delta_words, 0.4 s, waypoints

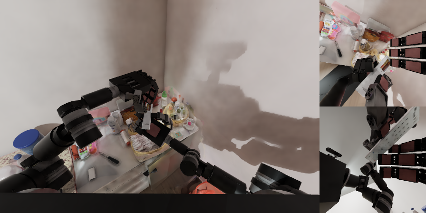R -61 495 398, -15 -74 66, -98 2 -20, 14, tips -25 91 161, -22 131 159, -38 118 106, -36 140 84. L -64 453 431, 83 52 -19, 1 -36 -93, 59, tips -23 -98 159, -21 -159 171, -29 -180 146, -28 -199 118. Base. Camera 862, 1 73 68, 100 -1 0

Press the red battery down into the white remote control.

R right 0 tipaway 0 close 2t501500501i499501501m499500500r500499499 L right 1 down 3 tipaway 0 close 1t501500499i500500500m500500500r500500500 B500500500
